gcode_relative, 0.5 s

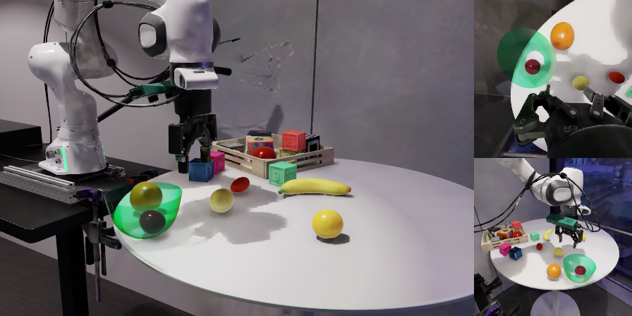R 595 -174 120, 0 2 -100, -12 99 1, 83. Camera 1177 -891 375, -54 81 -25, 83 55 0

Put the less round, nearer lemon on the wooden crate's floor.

G91 G1 X14.6 Y45.7 Z-16.8 A0.0 B0.0 C0.0 S82.9
